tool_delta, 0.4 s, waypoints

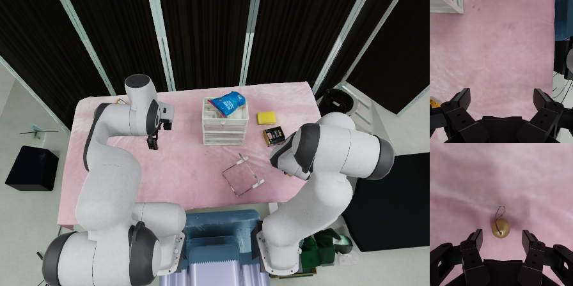R 388 1169 474, 0 100 0, 99 0 -13, 55. L -223 900 511, -1 100 -2, -1 -2 -100, 85. Camera 1210, 1 88 48, 100 -1 0

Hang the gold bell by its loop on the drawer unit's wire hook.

R502499512500500500501
